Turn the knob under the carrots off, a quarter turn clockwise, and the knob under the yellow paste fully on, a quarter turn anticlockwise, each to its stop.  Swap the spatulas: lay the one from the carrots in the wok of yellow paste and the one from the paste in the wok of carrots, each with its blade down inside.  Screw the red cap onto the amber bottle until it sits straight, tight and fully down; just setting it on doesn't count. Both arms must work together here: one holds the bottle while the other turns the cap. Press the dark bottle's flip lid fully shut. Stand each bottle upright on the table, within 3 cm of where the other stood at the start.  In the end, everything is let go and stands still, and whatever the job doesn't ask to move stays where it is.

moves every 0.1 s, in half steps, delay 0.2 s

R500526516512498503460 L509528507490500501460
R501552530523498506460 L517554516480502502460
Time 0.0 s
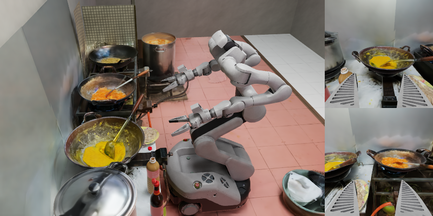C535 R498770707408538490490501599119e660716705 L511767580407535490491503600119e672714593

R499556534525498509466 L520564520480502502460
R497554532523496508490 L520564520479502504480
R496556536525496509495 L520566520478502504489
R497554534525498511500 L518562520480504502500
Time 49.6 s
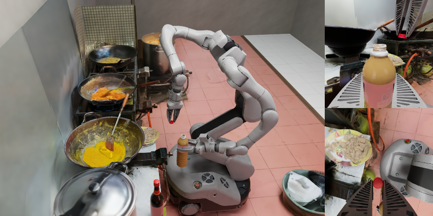C535 R516800638490599499592510537027e505674700 L528827611410524537539501592083e648740568

R507500511510426499490e515428487 L473516550500504500490
R502496502510418499490 L470518561500506500490
R502496504508434499490 L470514553
R502496504508434501490 L467512551500506500490
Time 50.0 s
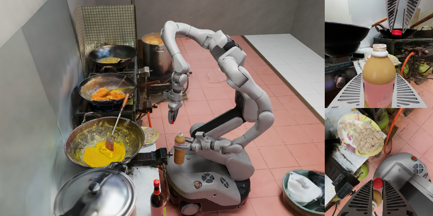C535 R517801639490600500561505579027e506666699 L524831622412524540542501591083e645745571

R500498504508430501490 L466512555500506500490
R501500506510436501490 L469510551
R499500506506466501490 L481508530
R497508506502490500490 L485506527500504500490
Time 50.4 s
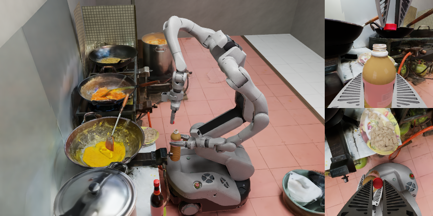C535 R517800639490600501516501599027e510656697 L518833632413524543545501589083e640749575

R493514505 L485508531
R498518502 L485508531
R498516502 L487506525
R496514502 L490504521
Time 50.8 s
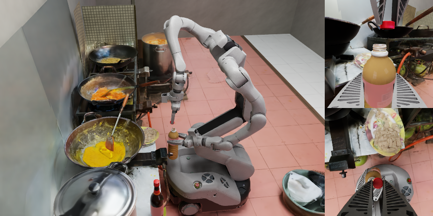C535 R517802640490600501507500600027e510654696 L514834637413523544546501589083e637752577

R494512501 L492504519
R494510503 L494506516500504500490
R494510503 L496506516
R496510502 L496504516
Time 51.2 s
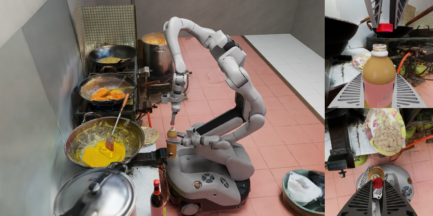C535 R518803640491600501507500600027e510656695 L512834639413523544546501589083e636753578

R496510502 L496502518
R494508503 L496502516
R494506503 L499502510
R494504501 L501504508
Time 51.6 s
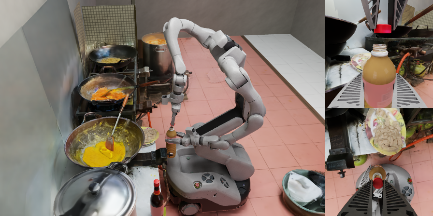C535 R518805640491600501507500600027e510657694 L511835641414523545547501588083e635754578

R494504501 L501504508
R496504502 L501502508
R496504502 L501502508
R496502502 L500502504
hold
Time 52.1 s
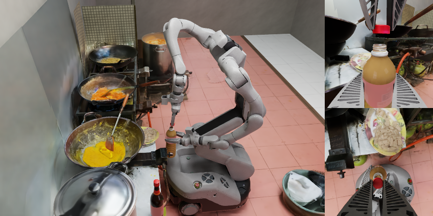C535 R517805640490600501507500600027e510657694 L511835642414523545547501588083e634754579

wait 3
R496512502502500500507
R494522501
R498522502
R500516502502500498500
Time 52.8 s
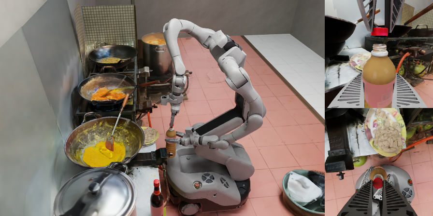C535 R516807640490599502507499600027e509658694 L511835642414523546547501588083e634754579

R500514500
R504512500
R506512501
R502512502e493518507
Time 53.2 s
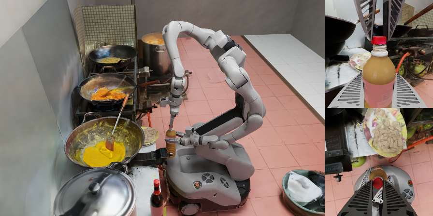C535 R515810640490599503507498600027e509661693 L511835642414523546547501588083e634754579

R500508500500498500514e493514509
R500502500500500500510 L500494502
L500494500
hold
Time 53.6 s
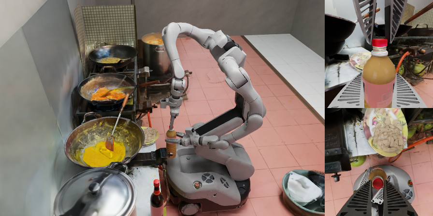C535 R515812641490599503506498600035e508664693 L511836642414524546547501588083e634755579

hold
hold
R504502500499500488500
R506508501498500476500
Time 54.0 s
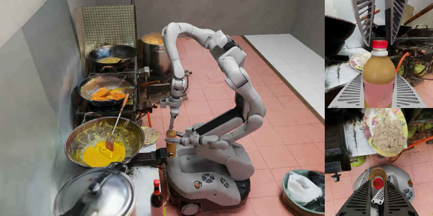C535 R515812640490599503506498600037e508664694 L511835642414523546547501588083e634754579

R502506502498502484500
R502502500499502494500
hold
hold
